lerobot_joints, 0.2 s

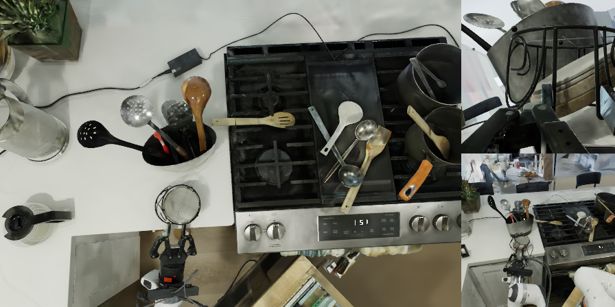R joints -72 -79 113 -139 -54 134 1, 517 17 41, 61 -73 31, -61 -68 -41, 38. Camera 422 -114 942, 16 -15 -98, -69 -73 0
{"j1.pos": -72.0, "j2.pos": -78.8, "j3.pos": 113.0, "j4.pos": -139.5, "j5.pos": -53.5, "j6.pos": 134.4, "j7.pos": 1.0, "grip.pos": 45}

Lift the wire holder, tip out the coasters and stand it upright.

{"j1.pos": -71.2, "j2.pos": -80.8, "j3.pos": 114.6, "j4.pos": -141.4, "j5.pos": -58.3, "j6.pos": 135.0, "j7.pos": -2.0, "grip.pos": 0}
